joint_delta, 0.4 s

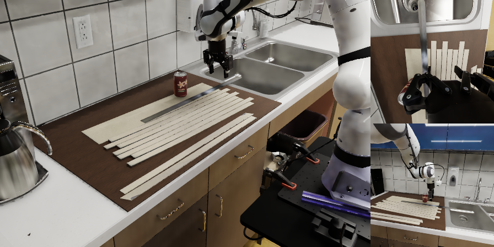R joints -16 33 -2 -96 -8 129 -101, 640 -234 301, -3 -13 -99, -100 7 2, 76. Camera -171 959 881, 56 -67 -50, -77 -64 0

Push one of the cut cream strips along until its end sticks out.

R478453473362468610499499
